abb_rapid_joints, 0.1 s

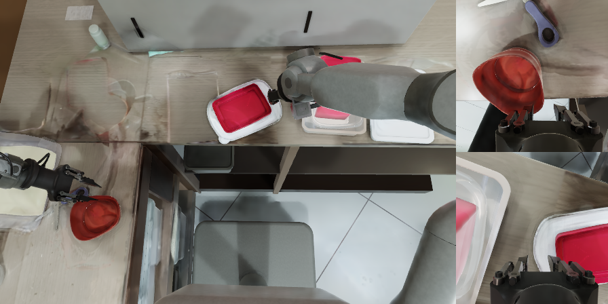R joints 55 74 -119 87 -23 23 -23, 597 -78 34, 34 10 -94, -28 96 0, 35. L joints 63 21 -1 -94 137 25 -68, 291 424 95, -9 -49 -87, 99 -9 -5, 35. Camera 148 4 918, 30 7 -95, 2 -100 -7
T_ROB_R: MoveAbsJ [54.9,74.5,-118.8,86.9,-22.6,22.6,-23.2], vmax, fine, tool0;
T_ROB_R: g_MoveTo 35.0;
T_ROB_L: MoveAbsJ [63.4,20.9,-0.8,-94.4,137.4,24.6,-68.3], vmax, fine, tool0;
T_ROB_L: g_MoveTo 35.4;

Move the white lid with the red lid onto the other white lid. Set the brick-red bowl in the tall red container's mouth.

T_ROB_R: MoveAbsJ [52.7,74.0,-117.9,86.1,-24.1,22.1,-23.9], vmax, fine, tool0;
T_ROB_R: g_MoveTo 36.0;
T_ROB_L: MoveAbsJ [64.7,18.6,-0.9,-94.3,139.7,23.8,-66.4], vmax, fine, tool0;
T_ROB_L: g_MoveTo 35.9;
